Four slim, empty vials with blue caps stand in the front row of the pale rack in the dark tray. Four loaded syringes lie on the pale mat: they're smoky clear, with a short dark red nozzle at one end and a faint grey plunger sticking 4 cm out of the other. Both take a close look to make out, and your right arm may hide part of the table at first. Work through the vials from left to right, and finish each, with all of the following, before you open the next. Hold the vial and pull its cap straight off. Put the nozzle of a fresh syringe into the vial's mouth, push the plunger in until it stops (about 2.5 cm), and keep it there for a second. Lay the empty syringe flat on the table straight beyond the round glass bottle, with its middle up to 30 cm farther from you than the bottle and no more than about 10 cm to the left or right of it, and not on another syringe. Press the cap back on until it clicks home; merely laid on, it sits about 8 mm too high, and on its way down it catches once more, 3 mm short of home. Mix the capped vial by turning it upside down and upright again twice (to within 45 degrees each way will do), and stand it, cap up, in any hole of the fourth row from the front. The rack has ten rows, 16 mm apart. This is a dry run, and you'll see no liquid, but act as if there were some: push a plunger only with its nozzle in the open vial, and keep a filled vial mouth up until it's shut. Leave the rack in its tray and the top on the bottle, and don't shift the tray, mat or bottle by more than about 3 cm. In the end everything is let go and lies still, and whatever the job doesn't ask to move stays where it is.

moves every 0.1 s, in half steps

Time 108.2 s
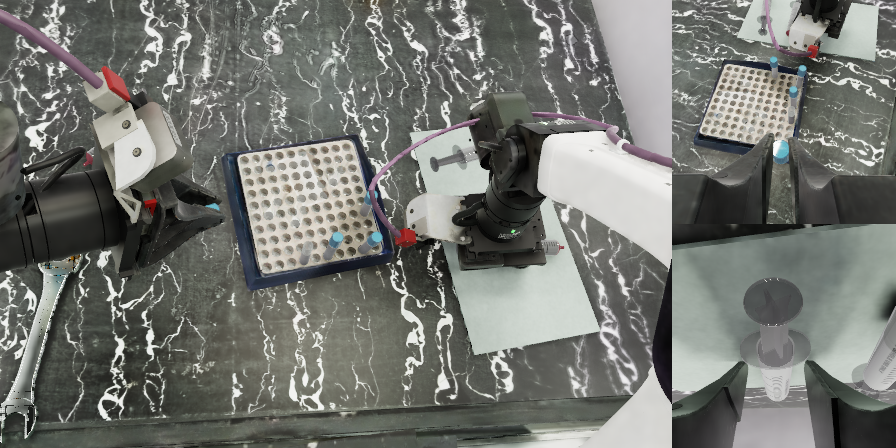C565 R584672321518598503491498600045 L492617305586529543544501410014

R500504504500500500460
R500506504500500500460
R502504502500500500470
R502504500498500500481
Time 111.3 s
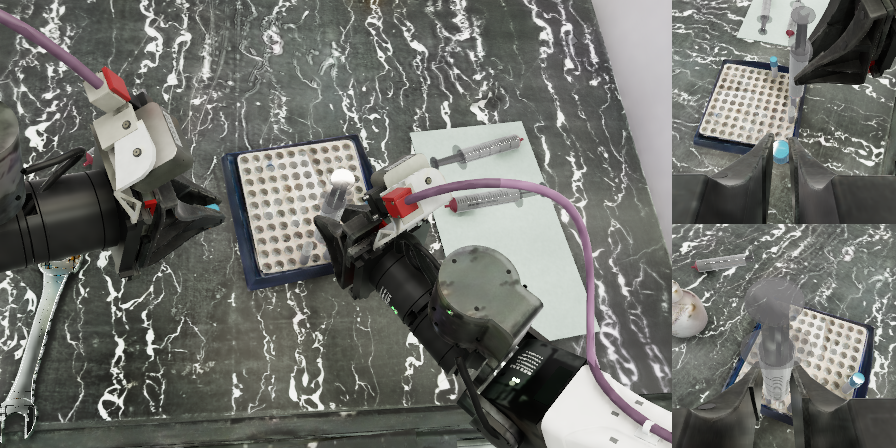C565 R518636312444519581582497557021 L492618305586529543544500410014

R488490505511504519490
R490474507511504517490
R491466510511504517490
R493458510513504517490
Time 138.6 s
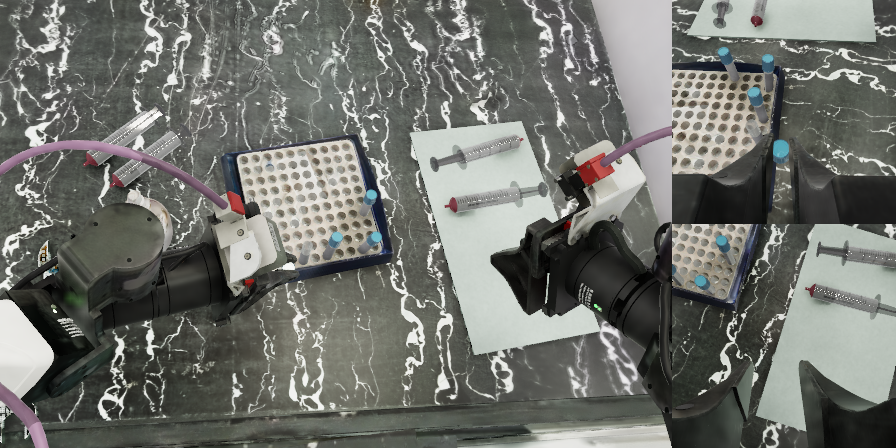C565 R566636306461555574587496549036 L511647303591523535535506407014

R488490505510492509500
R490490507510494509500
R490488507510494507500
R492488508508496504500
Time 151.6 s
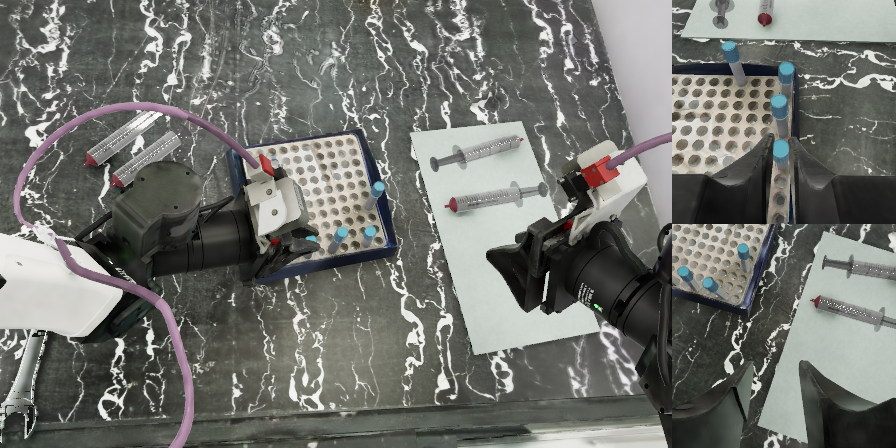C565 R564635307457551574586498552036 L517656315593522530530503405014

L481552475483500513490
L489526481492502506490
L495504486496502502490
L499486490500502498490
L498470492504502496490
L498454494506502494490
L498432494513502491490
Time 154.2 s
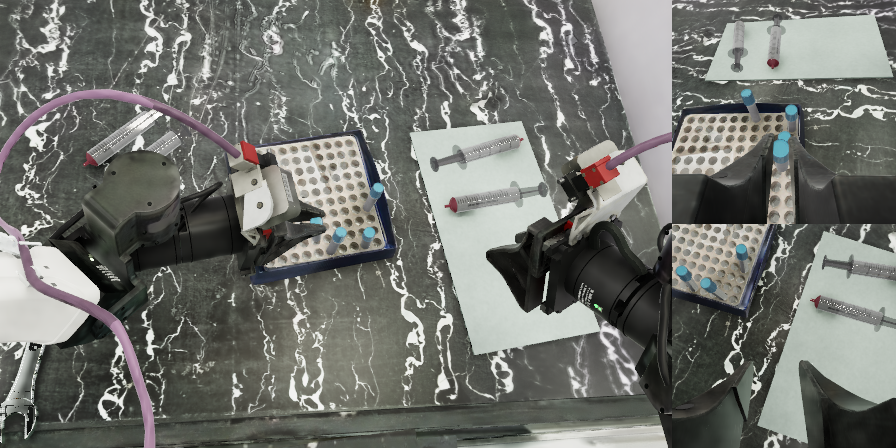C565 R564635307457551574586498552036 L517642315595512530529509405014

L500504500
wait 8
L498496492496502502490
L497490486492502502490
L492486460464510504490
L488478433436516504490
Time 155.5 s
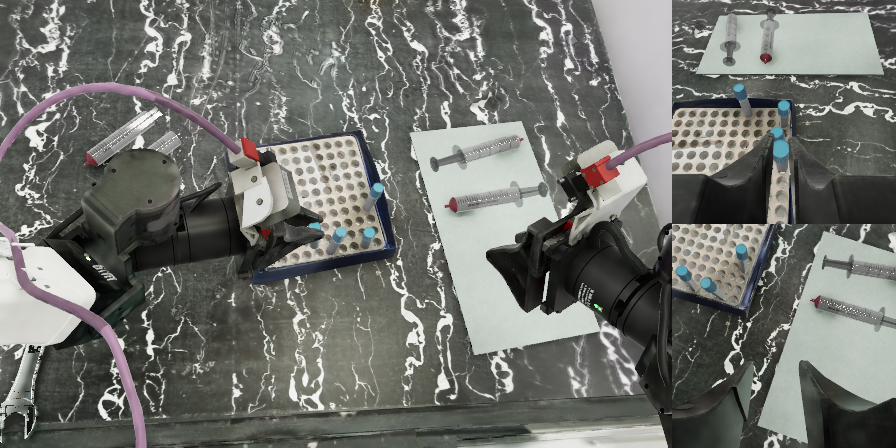C565 R564635307457551574586498552036 L517642312595515527527502404014

L487440439402520501490
L488408459378520499490
L493390478356516502490
L492396469339514507490
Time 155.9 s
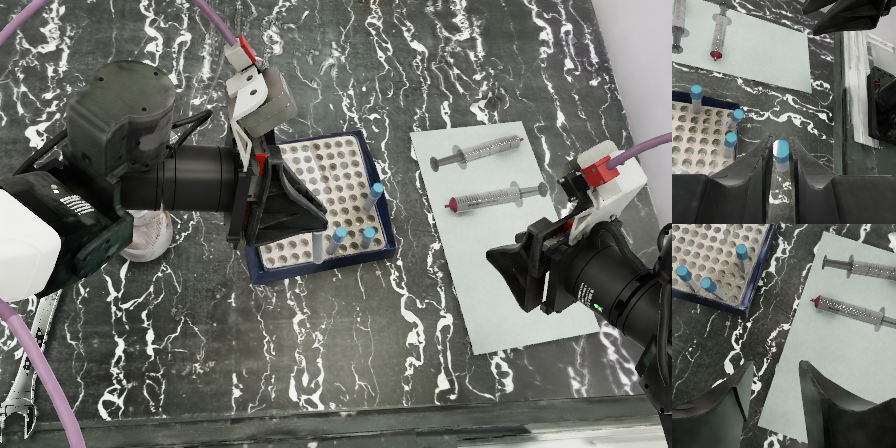C565 R564635307457551574586498552036 L516626310597521511520455413014

L491420441323516516490
L494440426312516524490
L496456420306514533490
L496456422306512539490
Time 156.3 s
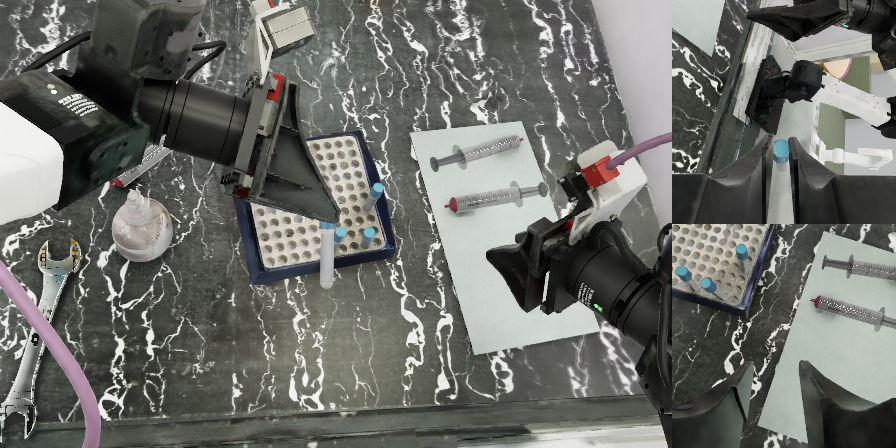C565 R564635307457551574586498552036 L517615303595527486522407470014

L498446428309510543490
L502438432311510546490
L508436434317512548490
L511434439323512548490
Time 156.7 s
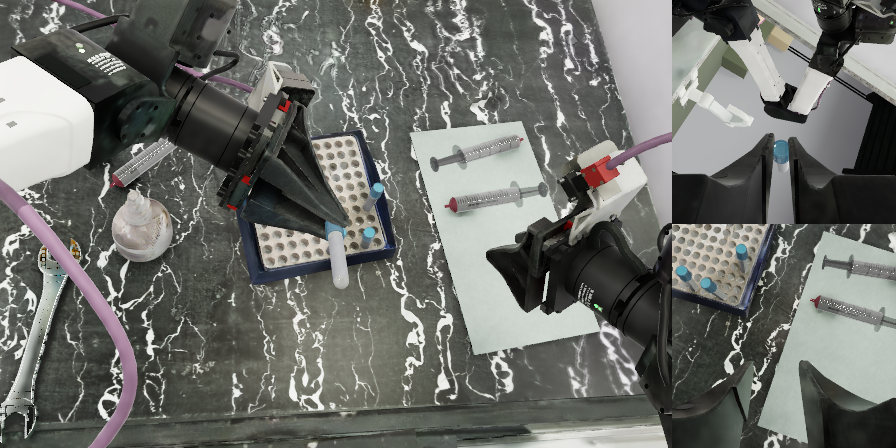C565 R564635307457551574586498552036 L517609296590523463540421547014

L514442437345516545490
L513448439363516542490
L503466444406518527490
L493482448443516513490
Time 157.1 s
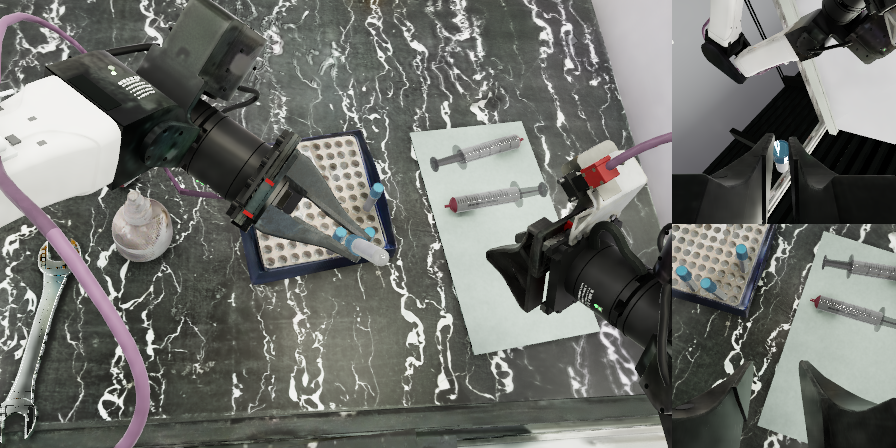C565 R564635307457551574586498552036 L519605289585513448553467578014

L483486451505518480490
L477486453553518455490
L473494450596522427490
L471508450625524409490
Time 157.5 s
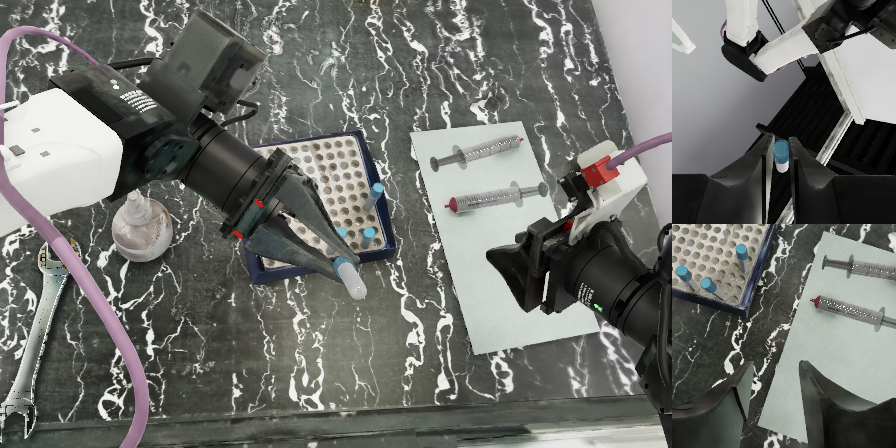C565 R564635307457551574586498552036 L517606285583511446550444566014

L472518454642526398490
L476526461650526392490
L484530471656526390490
L489534479661526387490
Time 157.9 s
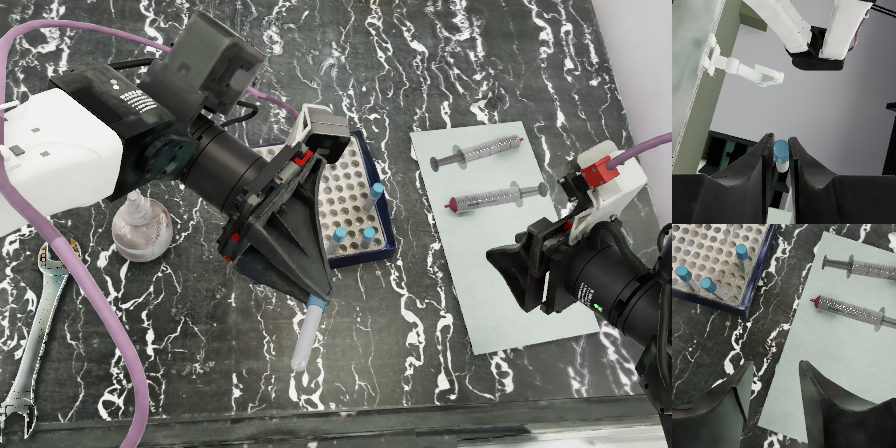C565 R564635307457551574586498552036 L515612283583512446521403510014

L498534492665526385490
L504532500667526383490
L510524507658526389490
L513516511648524396490
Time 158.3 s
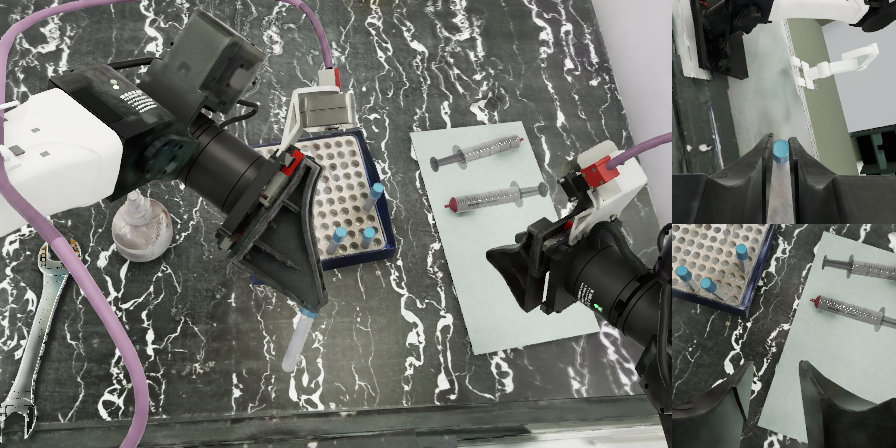C565 R564635307457551574586498552036 L516619285584513447478419446014

L510504503608520422490
L506494494567516448490
L497478478505508490490
L490468467455502522490
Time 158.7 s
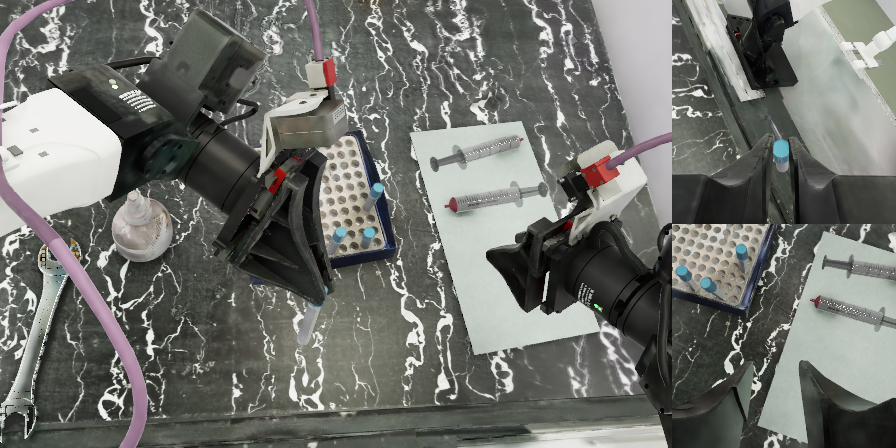C565 R564635307457551574586498552036 L517620288584513447462444426014

L486454459411498551490
L484446455380494571490
L488438457359492584490
L492430464349490594490
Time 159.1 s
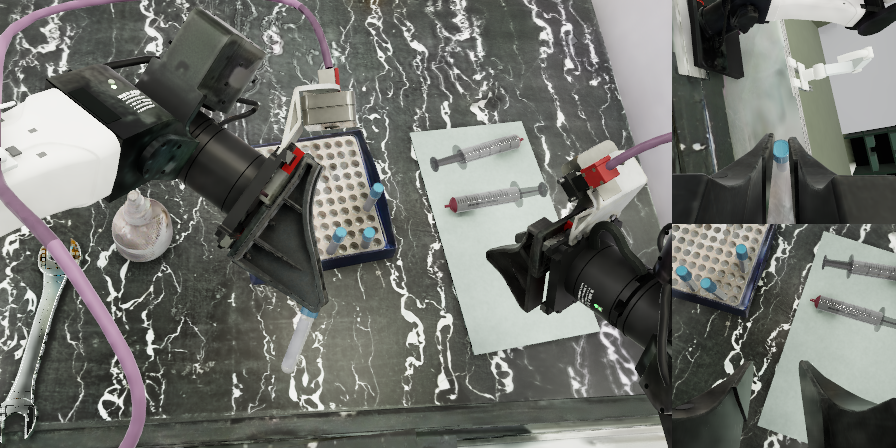C565 R564635307457551574586498552036 L515616284584513447490408463014

L497428474344490596490
L503426480340490597490
L510430493338490599490
L516434503338490599490
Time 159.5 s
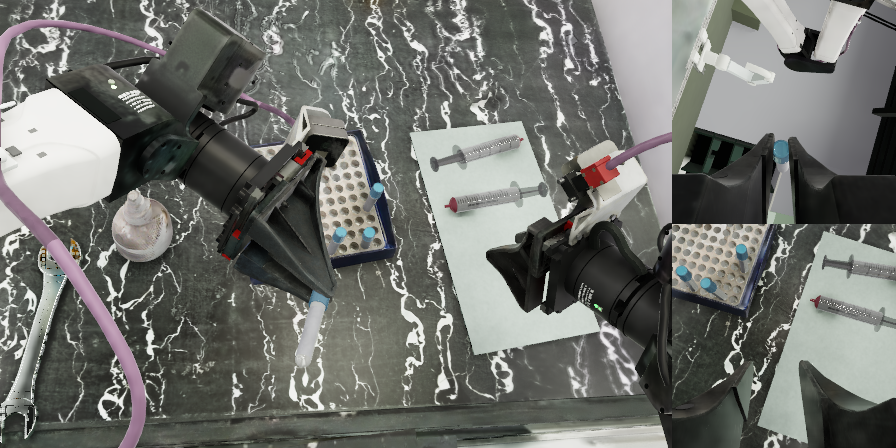C565 R564635307457551574586498552036 L516609283583512446534412533014

L518444507349490592490
L519452511359492586490
L512468503392494566490
L506480494421498550490
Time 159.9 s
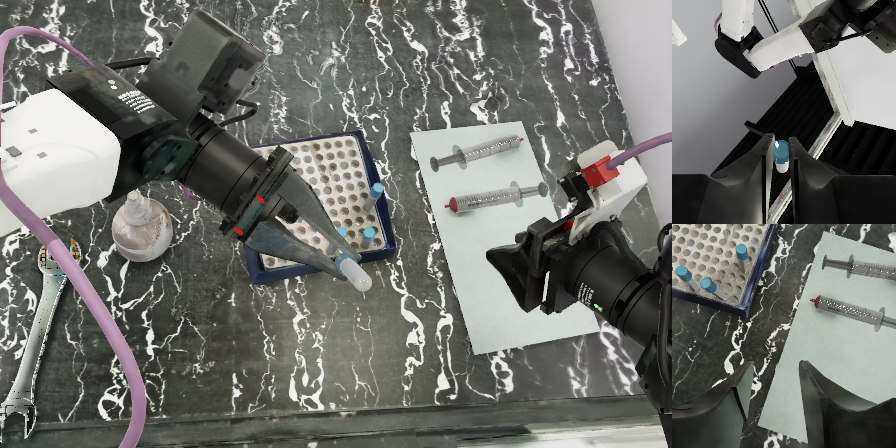C565 R564635307457551574586498552036 L518605286583511446554463576014

L504494496477498521490
L506504504524500499490
L518512541581498476490
L530522576626496461490
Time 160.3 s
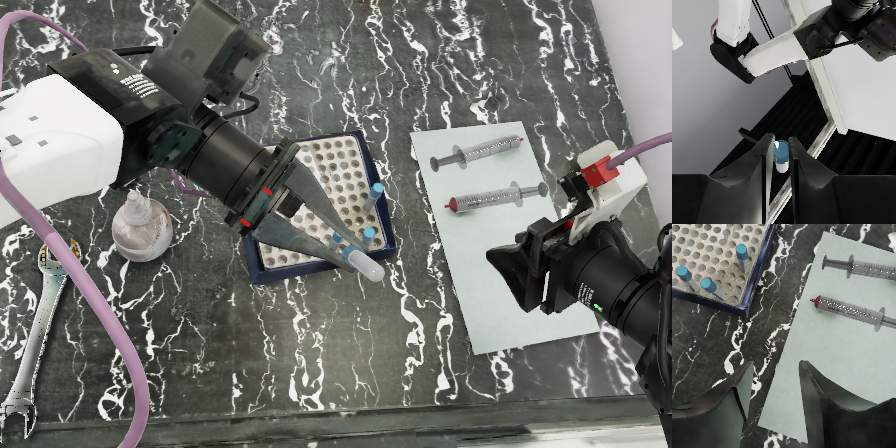C565 R564635307457551574586498552036 L520604288584516449552454572014

L534538602653496456490
L532548618669494457490
L531544626679496460490
L531538630684496464490
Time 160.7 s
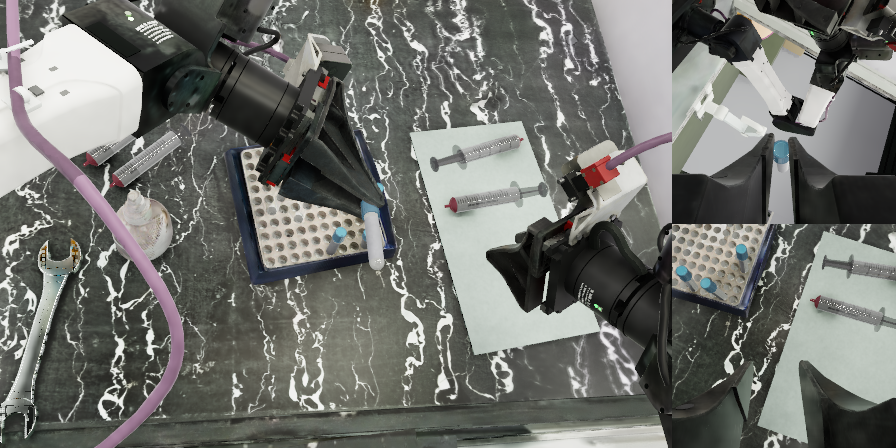C565 R564635307457551574586498552036 L525610304590529469536409520014

L533528634688496470490
L534522642692494477490
L536504654695488483490
L535486660699482485490
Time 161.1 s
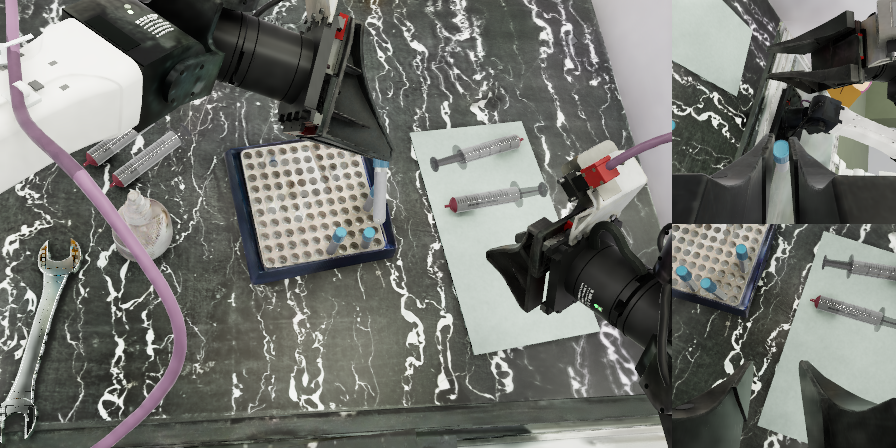C565 R564635307457551574586498552036 L529613323595532499526421444014

L527498626693478493490
L519512587688474498490
L513562525650482506490
L511582489618490509490
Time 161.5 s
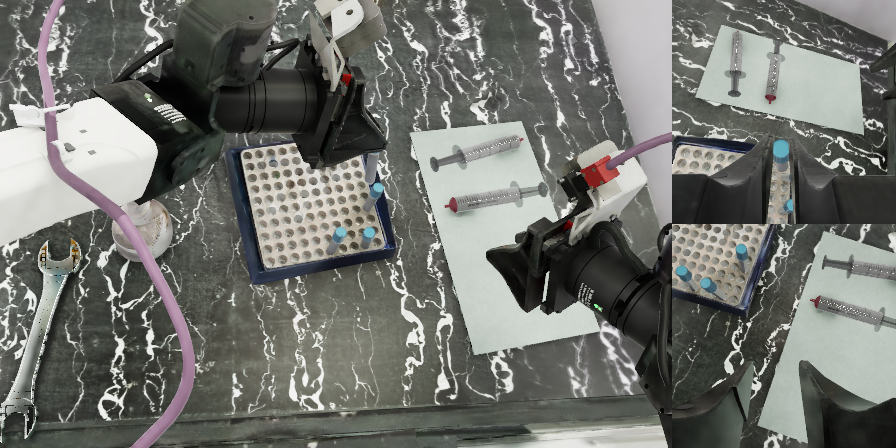C565 R564635307457551574586498552036 L530628331593526526532477408014

L504578492580494506490
L498576508552494505490
L499552524534494500490
L497554524522494501490
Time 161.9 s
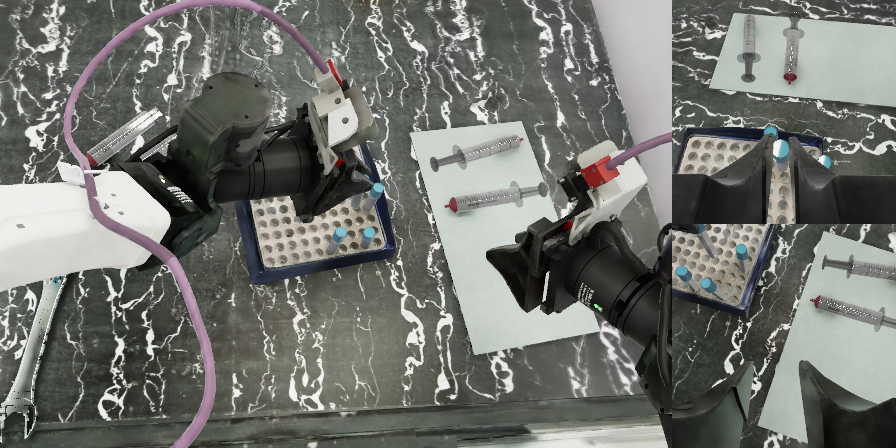C565 R564635307457551574586498552036 L530643328592525531533498406014

L495544518514496503490
L497526516512496503490
L497510516510498501490
L497504514510496501490
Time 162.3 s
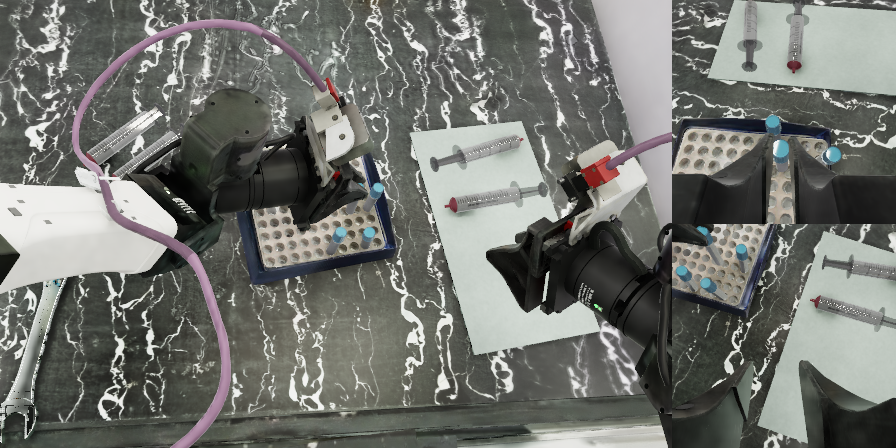C565 R564635307457551574586498552036 L530647329591525532533499406014

L497504512508498500490
L497504512508498500490
L495506512508498500490
L495506510508498502490
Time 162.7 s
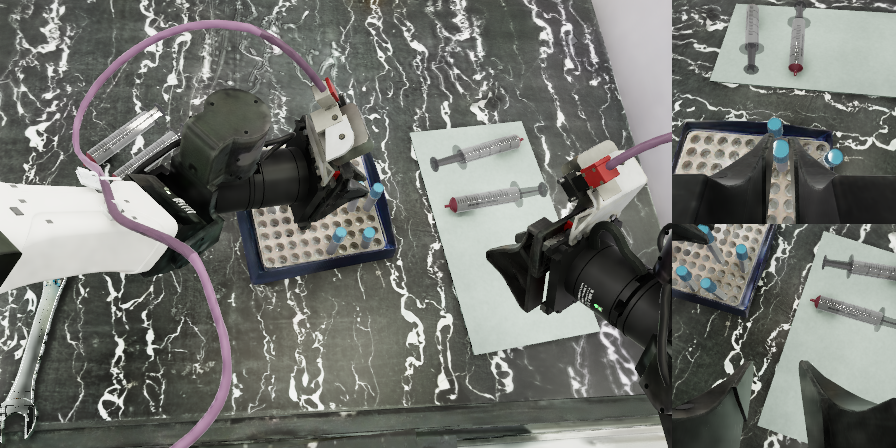C565 R564635307457551574586498552036 L530647329591524532533501406014

L495506510506498502490
L498504506
L498502504
hold
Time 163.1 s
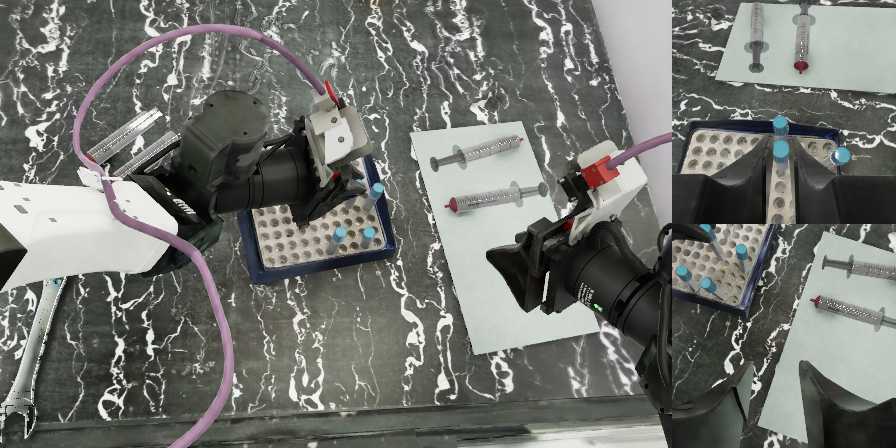C565 R564635307457551574586498552036 L529648330591524534534503406014

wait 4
L500500500
L498498502
L498502502
L500504502
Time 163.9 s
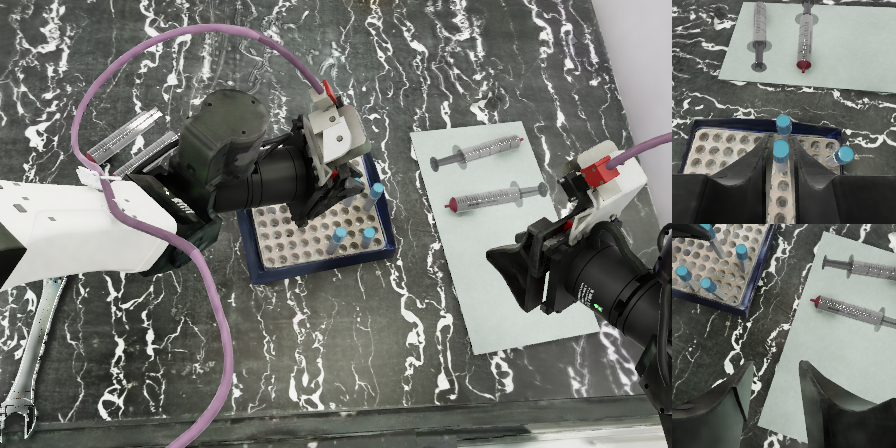C565 R564635307457551574586498552036 L529648331591524534534503406014

L500512500498500502490
L502520498496500504490
L502526498
L502526498
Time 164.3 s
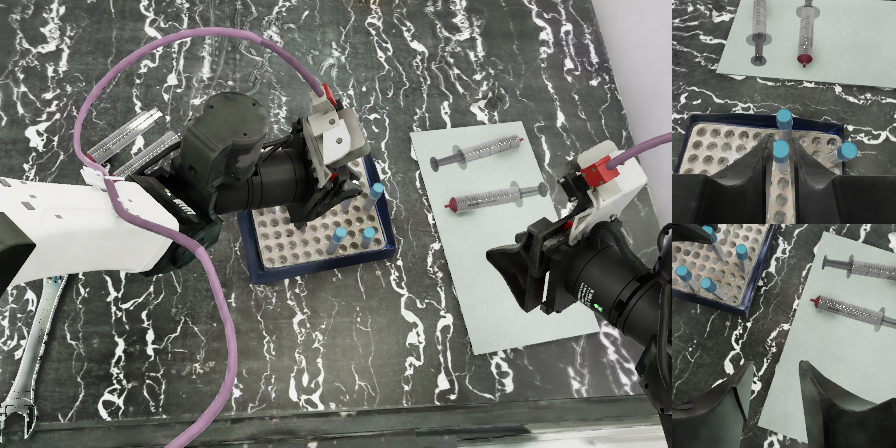C565 R564635307457551574586498552036 L529650331590526534535503406014

L502528498496502504490
L502528498496502504490
L502522498
L502522498
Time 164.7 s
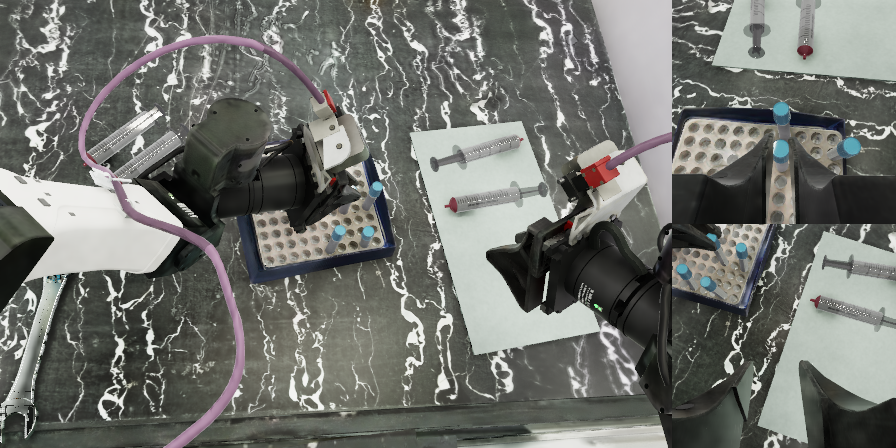C565 R564635307457551574586498552036 L529654331590527534535502406014

L502514498
L502504498
hold
hold
R513488523510520495500 L502500498498502500516
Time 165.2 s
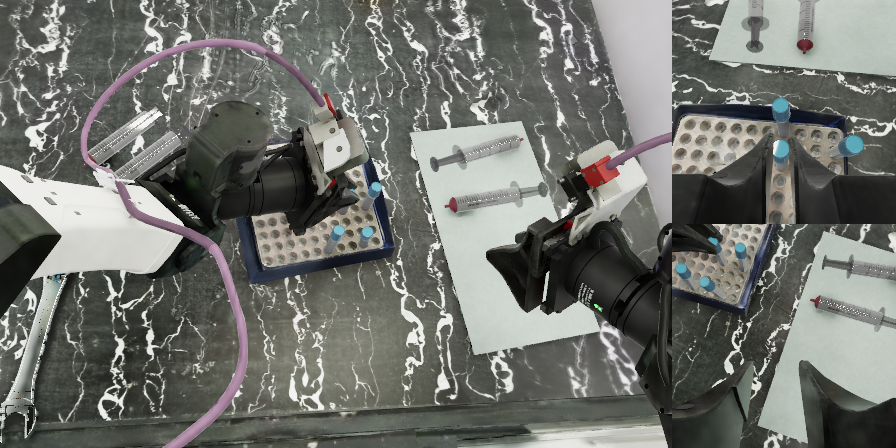C565 R565635307457551575586498551036 L529655331590528534535501406014

R525476547521538491500 L502500498498500500516
R497468558532546494500 L502500498498500500515
R467468556540546498500
R424474542545542513487 L502498498
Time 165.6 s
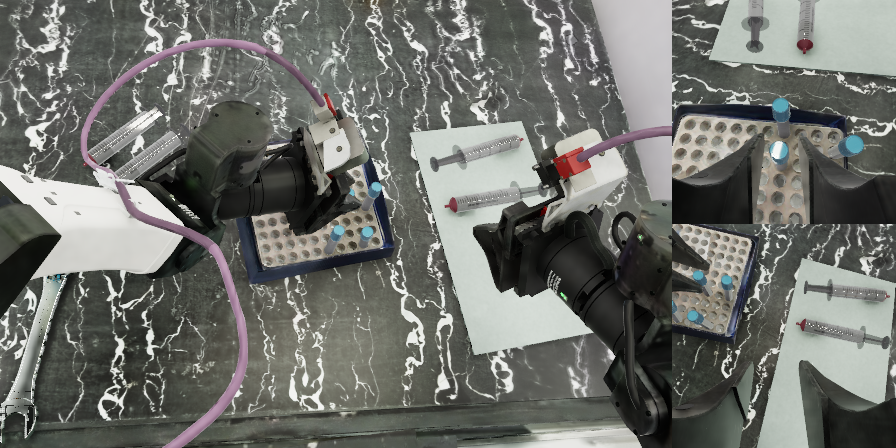C565 R558632312466543584590488542035 L529655331590528534535501406029

R406470535551544525487 L502496498
R404460529553546547490 L502480500502500498500
R408448525556548565500 L502462500506500494500
R421480510546546571500 L504434498511502491500
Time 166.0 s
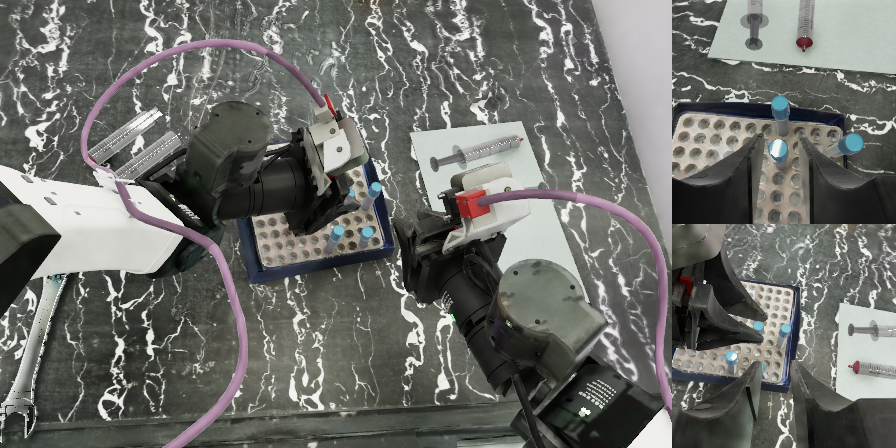C565 R537634312468522592594492534024 L528656331590529533535501406029

R426504496536542572500 L504410494515504489500
R443556483519534549500 L495396478515510489500
R459590478508528529500 L486396461515516489500
R485580483503524514500 L463426436510524495509
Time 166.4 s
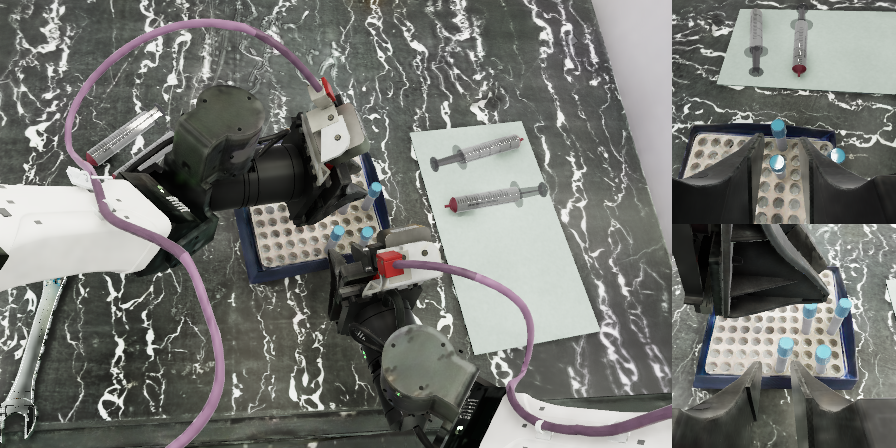C565 R524653308474517595596499526024 L528643329592522532531505405030

R501564488502520506500 L441464417504526500509
R512528497504516506500 L434516420496526508507
R516514501502514506500 L442546433491524510500
R516508501502510504500 L464560456489520509500
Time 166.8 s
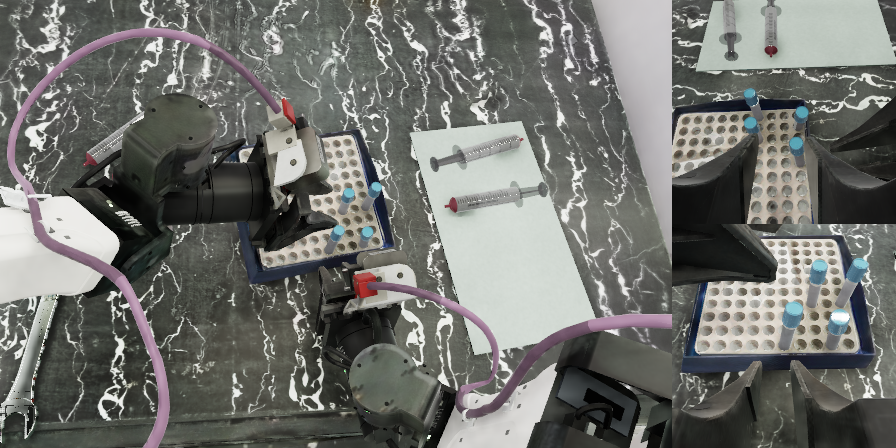C565 R523661307478518596597498522024 L519645319594525522522504402037

R514504499500508502500 L480566469489516509500
R514504499500508502500 L491546479492512506500
R514504499500508500500 L495536484494508506500
R514504499500508500500 L495516488498506502500
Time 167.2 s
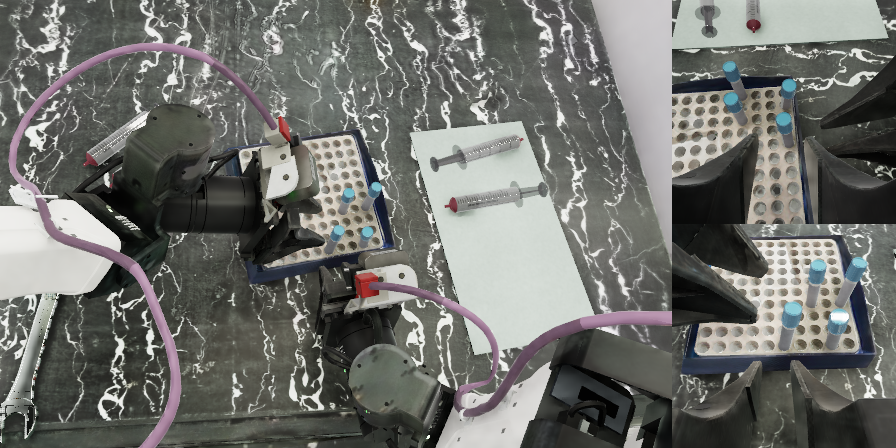C565 R523661307479518596598499522024 L518651317594529517517501402037

R514504499500506500500 L495508490
R512504499500506500500 L495508490
R512504499 L494508492
R510504497 L494508492
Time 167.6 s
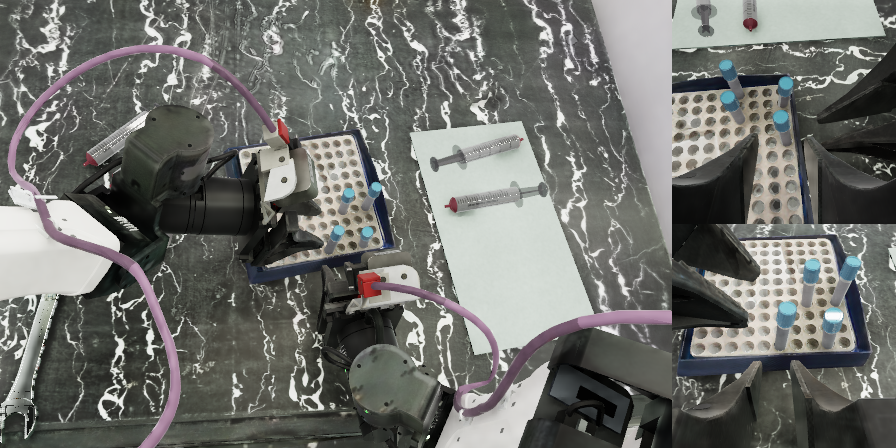C565 R524661307481518597598499519024 L518651317594529516516501401037

R508504496 L496504494
R504502498 L498502496
hold
hold
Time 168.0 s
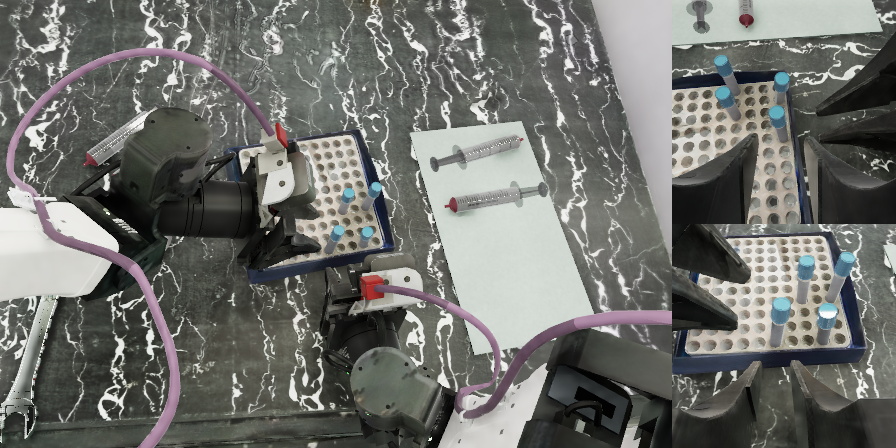C565 R525661307482518597598499519024 L517652316594529515515500401037

hold
R494502508502498502500 L512504505502498500500
R489502513502498504500 L524510509502496498500
R491512518502498502500 L536518510
R491514520500498500500 L545520513500498500500
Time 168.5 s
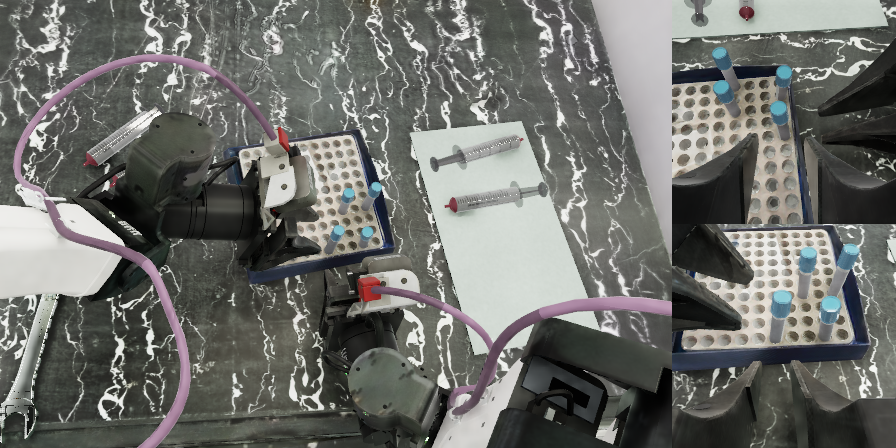C565 R525664307482518597598498519024 L518656316594531515516499401037

R491504520 L547506511
R487494517 L545488515504498496500
R483484515504498504500 L533478516504496494500
R483486513504498504500 L525480515504496494500
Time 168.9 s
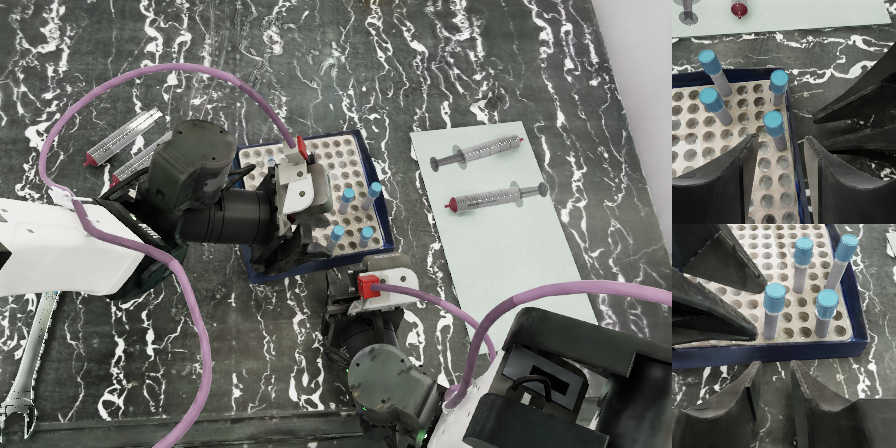C565 R526666308483519597598497518024 L521658316594532514515499401037

R483486513 L523482513502496494500
R485486513 L521482511502496496500
R487488511 L521482511502496496500
R494494506 L521480511504496496500
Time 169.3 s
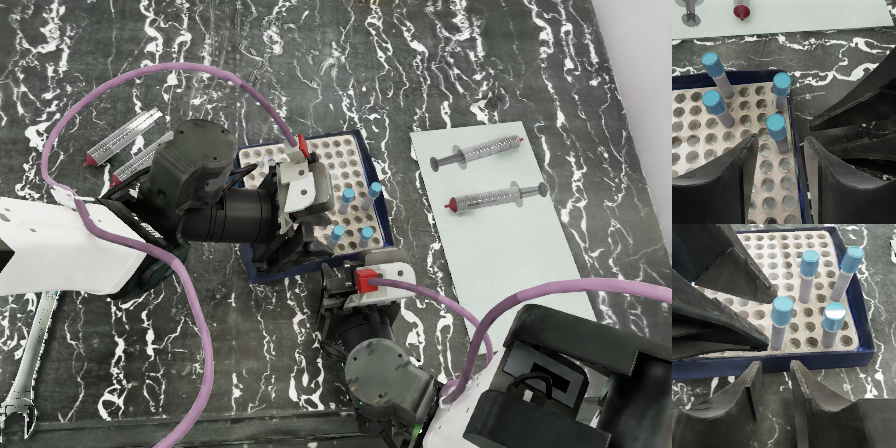C565 R524664309482518597598499518024 L522657317594531515515500401037

R498498502 L520482509
L512492505
L504498502
hold
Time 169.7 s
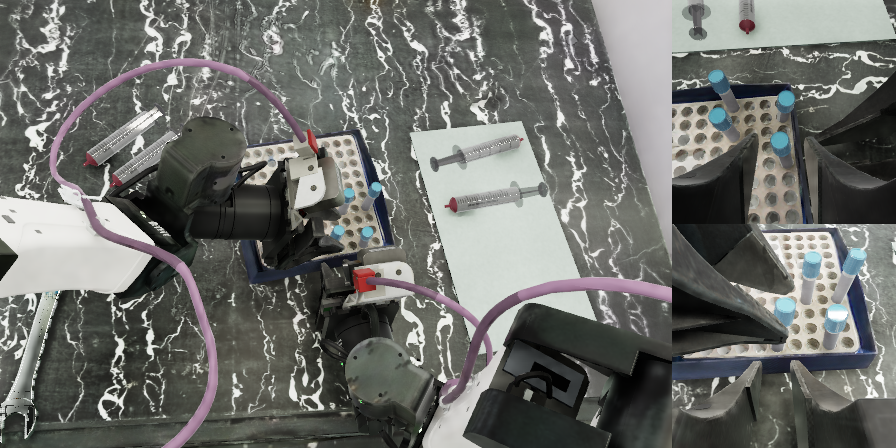C565 R524664309481518597598498519024 L524656318594530516517501401037

hold
hold
hold
R496500506500498502500 L500500498500502500478
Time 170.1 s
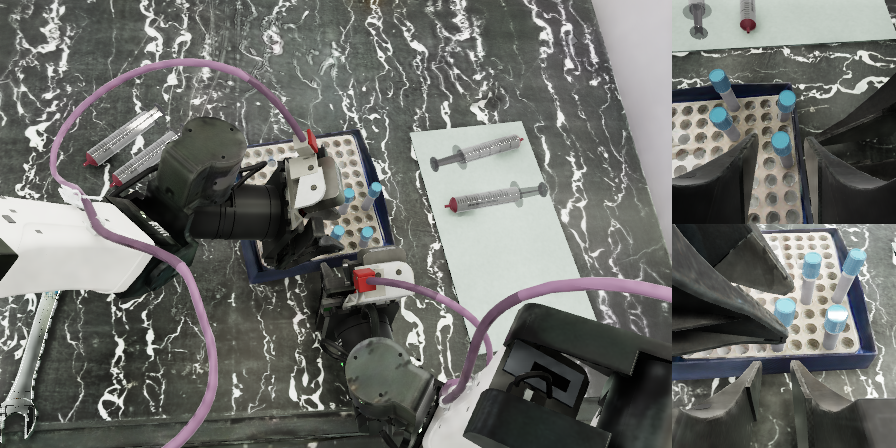C565 R524664309481518597598499519024 L524656318594530516517501401034

R493500512 L502500494500502500478
R491498522 L502500494500502500484
R490500528502498502500 L504500494
R492508528 L502500494
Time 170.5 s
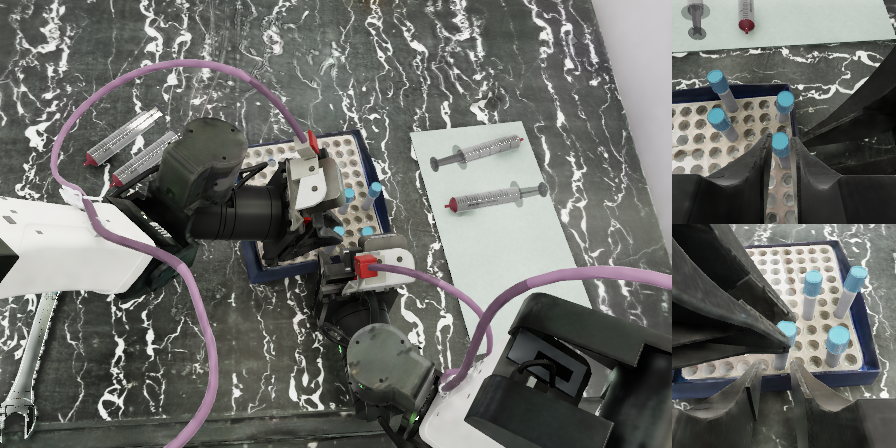C565 R523663313481516597598501519024 L525656318594530516517501401016

R497518526500500498500 L502500496
R497518518
R495512514
R496506506
